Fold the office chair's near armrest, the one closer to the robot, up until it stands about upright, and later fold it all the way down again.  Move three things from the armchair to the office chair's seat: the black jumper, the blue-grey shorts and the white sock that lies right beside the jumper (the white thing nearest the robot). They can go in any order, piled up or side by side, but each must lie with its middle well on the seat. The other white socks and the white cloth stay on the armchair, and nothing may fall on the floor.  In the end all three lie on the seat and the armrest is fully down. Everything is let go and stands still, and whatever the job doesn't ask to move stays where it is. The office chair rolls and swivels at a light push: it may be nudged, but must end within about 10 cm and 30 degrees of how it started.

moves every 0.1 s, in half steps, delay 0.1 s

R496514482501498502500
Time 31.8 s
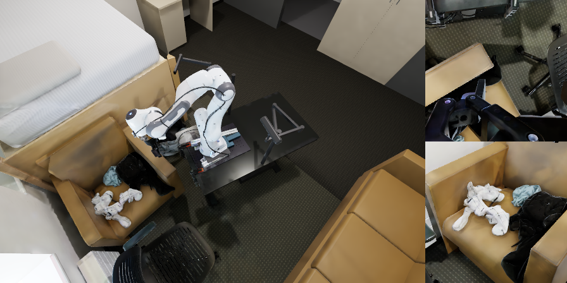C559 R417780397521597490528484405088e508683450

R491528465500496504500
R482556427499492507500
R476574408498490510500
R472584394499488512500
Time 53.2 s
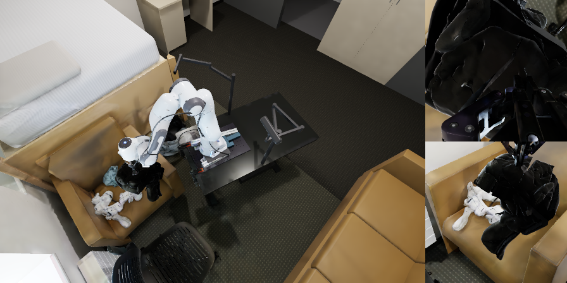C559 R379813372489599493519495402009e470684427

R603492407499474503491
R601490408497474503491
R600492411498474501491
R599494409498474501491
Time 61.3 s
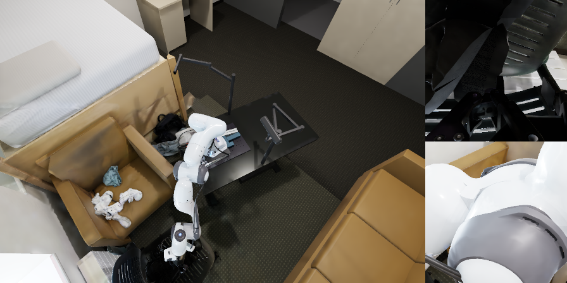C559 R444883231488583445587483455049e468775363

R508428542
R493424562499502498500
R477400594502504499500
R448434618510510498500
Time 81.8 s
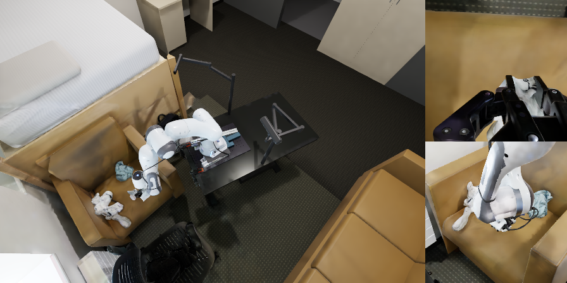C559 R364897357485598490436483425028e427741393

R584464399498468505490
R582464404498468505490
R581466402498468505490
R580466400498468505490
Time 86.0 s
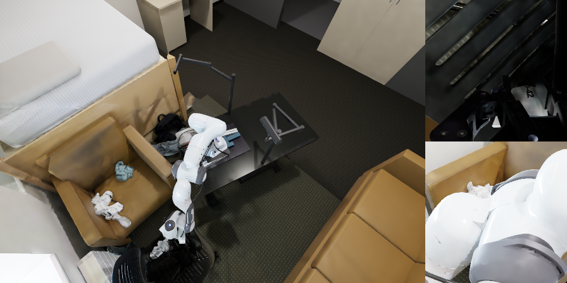C559 R423925272489596474511475404040e464788367

R502502499500498500505
hold
hold
hold
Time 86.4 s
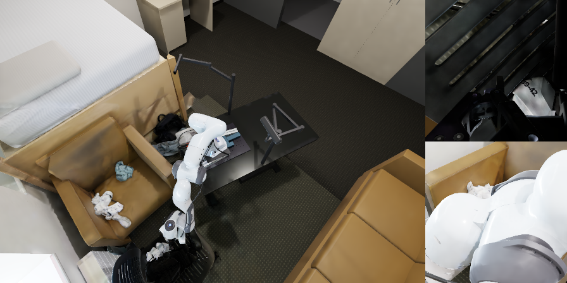C559 R423925272489596473512475404049e464789367

hold
hold
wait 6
R503476507
R504454514
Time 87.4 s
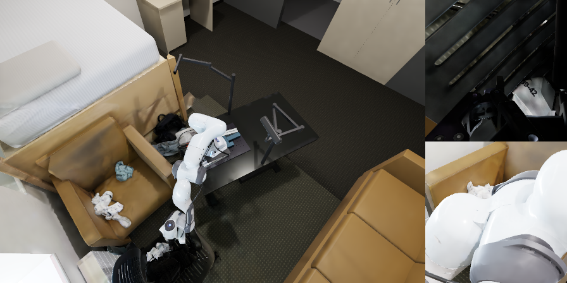C559 R423925272489596473512475404049e464786367

R509408531
R512382545
R496376570
R479388584
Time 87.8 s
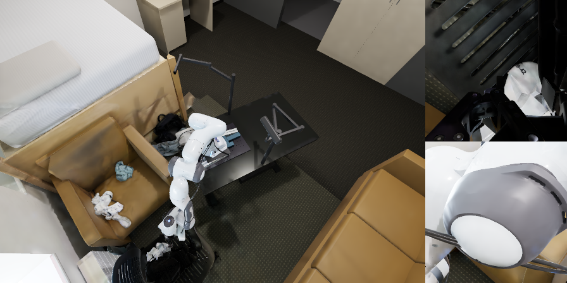C559 R424906277489596473512475404049e461764364

R447420601505496502500
R434442607508492503500
R423458607508492503500
R421464606506492504500
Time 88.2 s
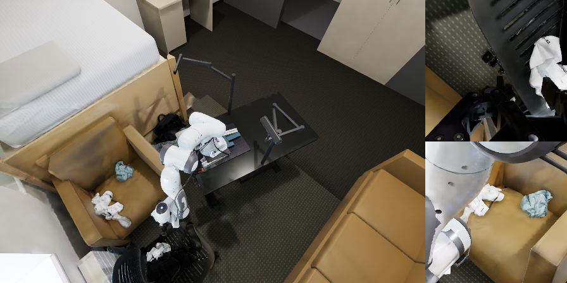C559 R412891297489597477516479404049e453741370

R419466607506494504500
R420464604506494504500
R423464603506492504495
R422464605506492504495
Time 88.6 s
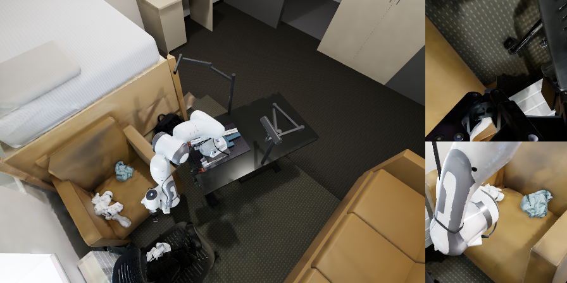C559 R392883321486597481523485404048e442731383

R421466606508494503495
R420464604508494503500
R422466603508492503500
R422468605506492504500
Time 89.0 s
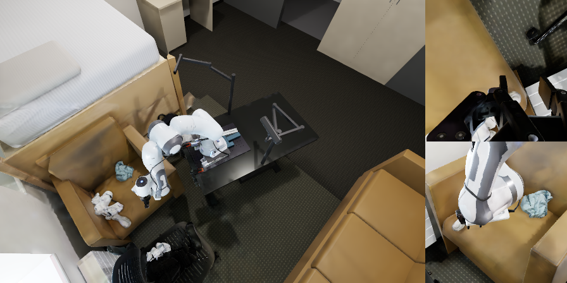C559 R376877340485598485528490404043e435725394

R420476604506494504500
R416482601506494504500
R414496600505496502500
R411504599505502502500
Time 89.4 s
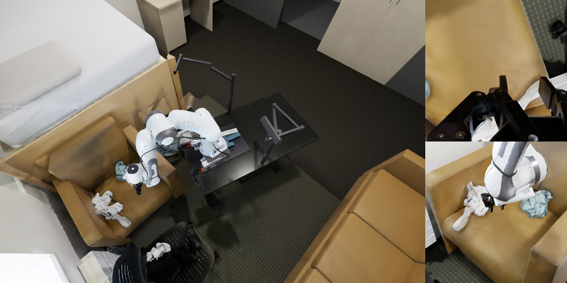C559 R358872362482598489532496406043e428722406

R409518596503506501500
R409526591503510501500
R409536589501512502495
R406542588501510502495
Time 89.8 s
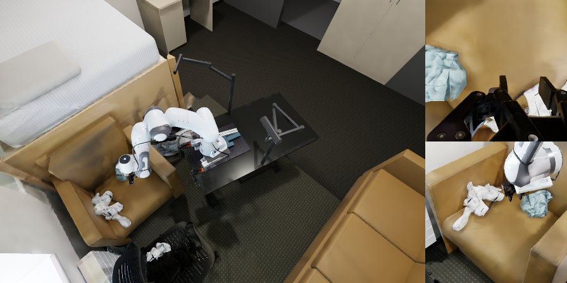C559 R337877386480598493526498404041e419730418

R412544581501510502495
R415542578500510500500
R429534563500508500500
R440528551500508500500
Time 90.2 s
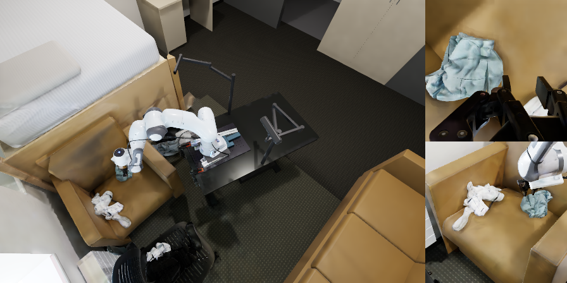C559 R321884401479598495520499402036e414741425

R460520533
R471514524
R487506510
R496502502
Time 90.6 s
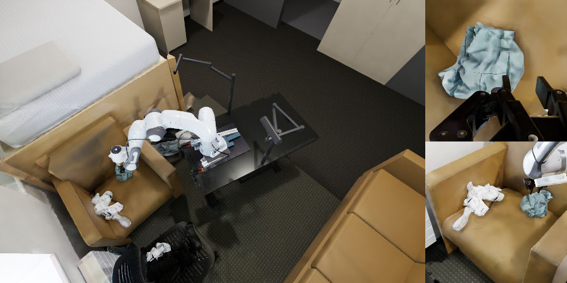C559 R313888408478598496518500402036e411749429

R503500497
hold
hold
hold
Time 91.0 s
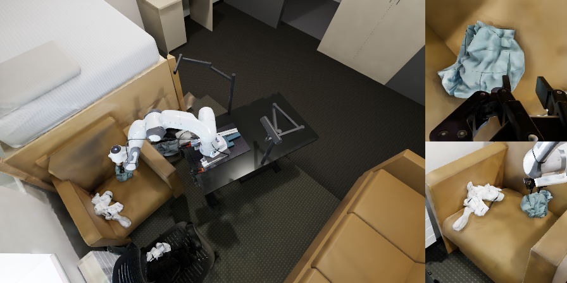C559 R313888408478598495518499402036e411750429

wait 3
R497516497501502502500
R490534498500502504500
R482564495500502509500
R476580495499500513500
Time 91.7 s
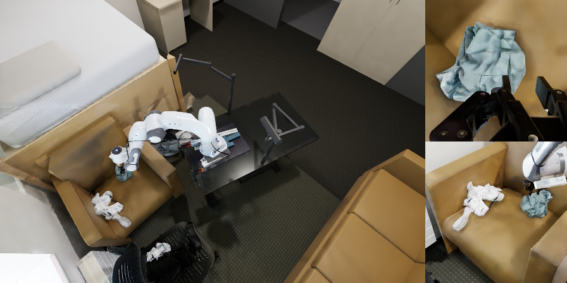C559 R312893408477597496517500401036e411754428

R476574495499500512500
R477560493500502509500
R479536496501502506500
R485528496
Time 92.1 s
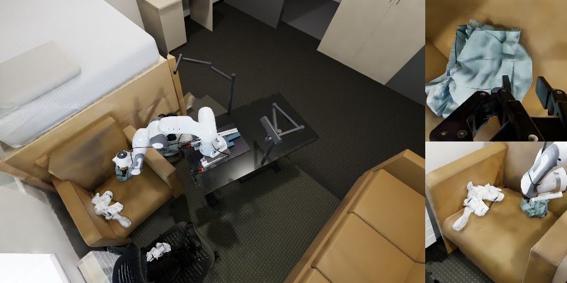C559 R309907407470595495517500401036e411770427

R495516498
R496506502
hold
hold
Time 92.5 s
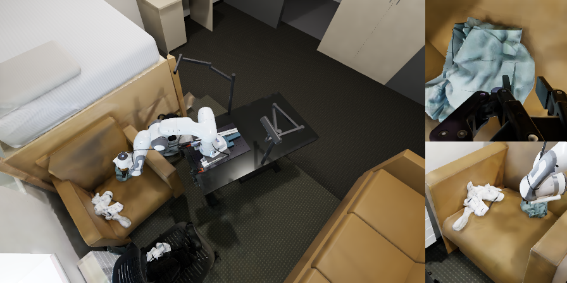C559 R307909407468595496517501401036e412774426

R500506500498500501500
R500510500496498502500
R498514501
R498518501
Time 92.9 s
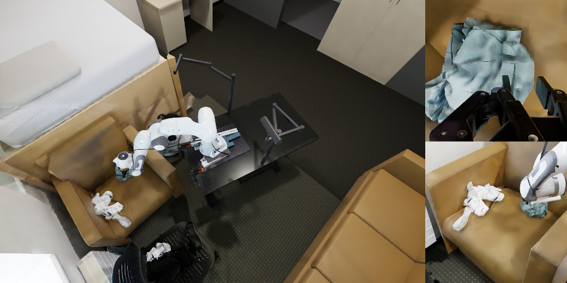C559 R307910407468595494517500401036e412775427

R500500500
R500500500
hold
hold
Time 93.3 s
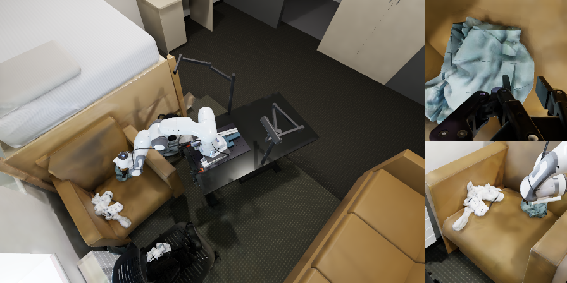C559 R307910407468594494517500402036e412776428

R501502502500500500464
R503500501500500500464
R502500499500500500467
R502500499500500500477
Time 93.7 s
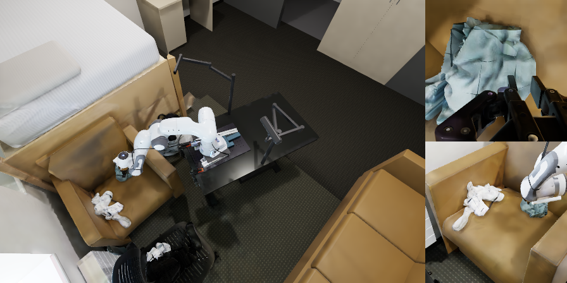C559 R307910407467594494517500402015e412776428

R504502498500500500486
R504502498500500500495
R505490496
R506478493
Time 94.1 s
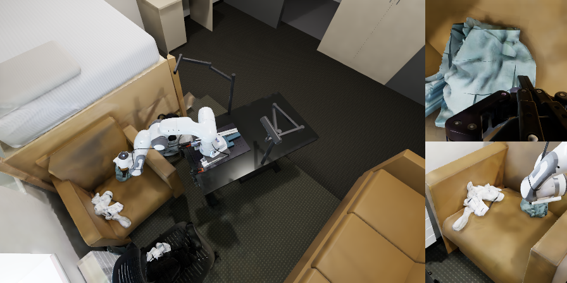C559 R307910407468594494517500402000e412774427

R512452488
R518434485
R525418482
R528412479
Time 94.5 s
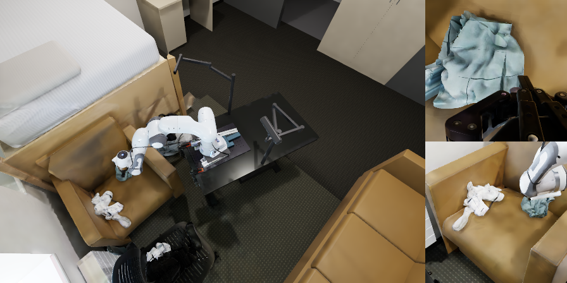C559 R309900404467594494518500402000e411764426

R528412479
R528414479
R522430486
R517446490
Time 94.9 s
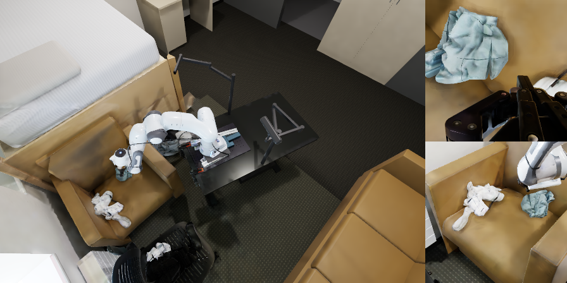C559 R315881399468594494518500402000e413744423

R510476498
R504494500
hold
hold
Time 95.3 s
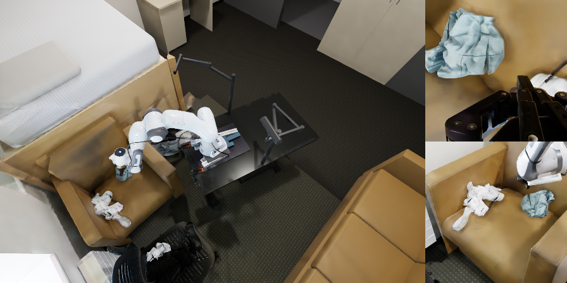C559 R316878398468594494518500402000e415739422

R496498500
hold
hold
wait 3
R499518512498508496514
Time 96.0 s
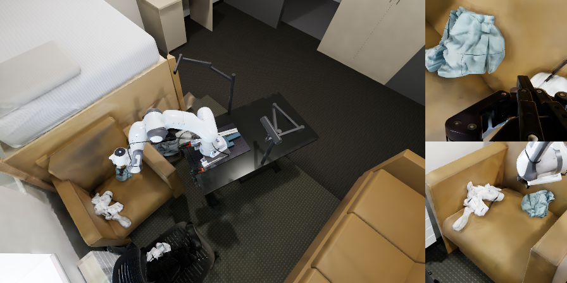C559 R316878398467594494517500402000e414741422

R496538526497516493506
R490572546496530486516
R485590559494540483508
R482596557494542481523
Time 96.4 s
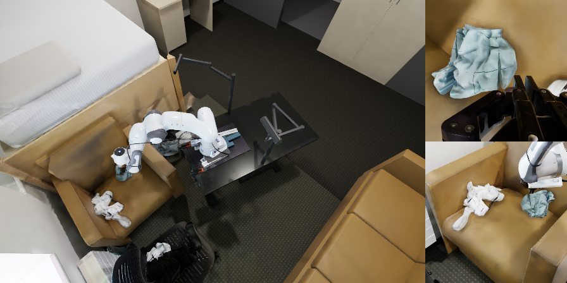C559 R316888405474596497500497400014e413748423

R484594551492542482514
R488582536495524489512
R488572523499504498505
R493552510
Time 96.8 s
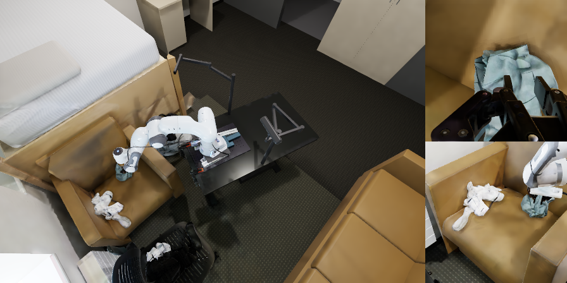C559 R314907415484599498477494403032e411767427

R494538507
R496516506
R502510504
hold
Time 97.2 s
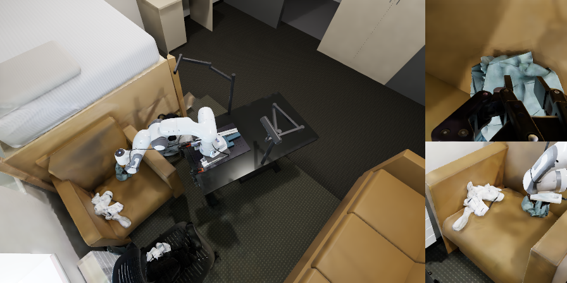C559 R313913416483599498478494403032e412775427

hold
hold
R501506502
R501512502
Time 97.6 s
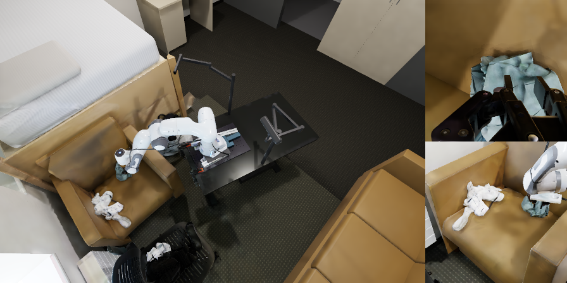C559 R313913416483599498478494403032e412775427

R501516502
R499518503
R500500500
R500500500
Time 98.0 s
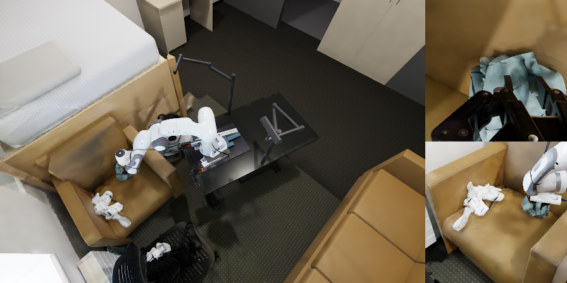C559 R313915416483599498478494403032e412777427

hold
hold
R500502500500500500469
R500502500500500500469
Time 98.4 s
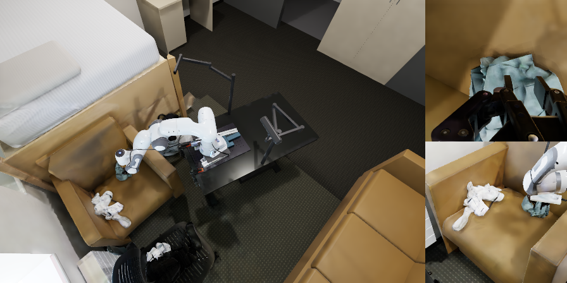C559 R313915416483599498478494403030e412777427

R500502500500500500471
R502504499500500500474
R502504499500500500474
R503504501500500500474
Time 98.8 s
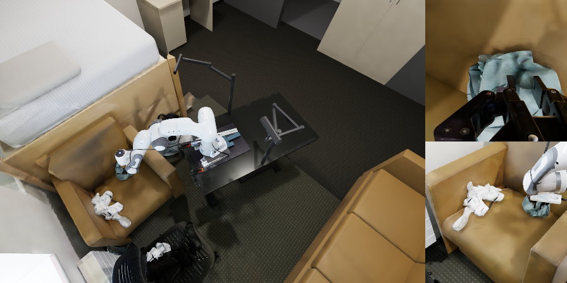C559 R312914416483599498478494403026e412776427

R503504501
R503504501
R503504501
R503504501
R503504501
R503504501
R503504501
R503504501
R504494498
R505484496
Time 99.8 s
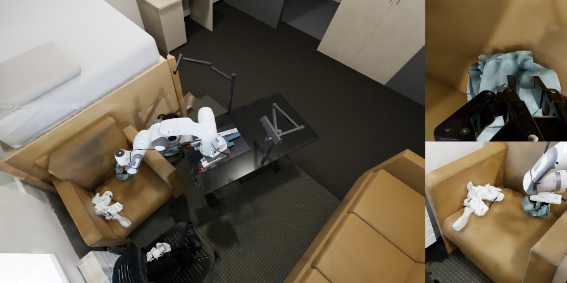C559 R313914416483599498478494403026e412774427

R509456487
R512436479500502500478
R517416475500502500482
R518412477500500500488
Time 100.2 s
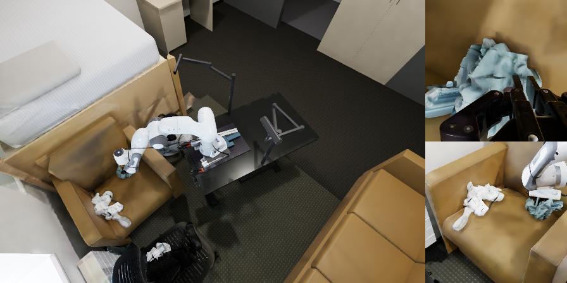C559 R314905413483598498478494403010e411765426

R518412481500500500494
R518414481
R500500500
R500500500
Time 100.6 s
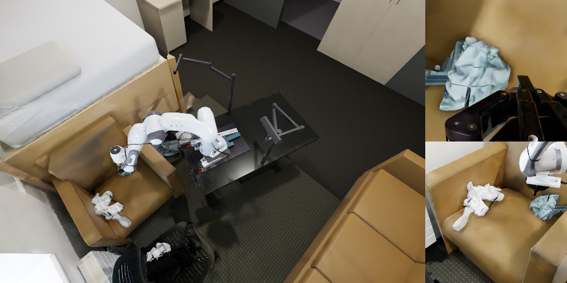C559 R316888409483598497478494403001e412749423

R495508502
R499472494
R503484497
R502506504
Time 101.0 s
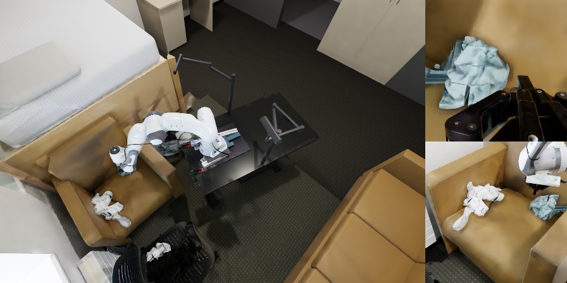C559 R316888409483599498478494403001e412748423

R500506500
R497496499
hold
hold
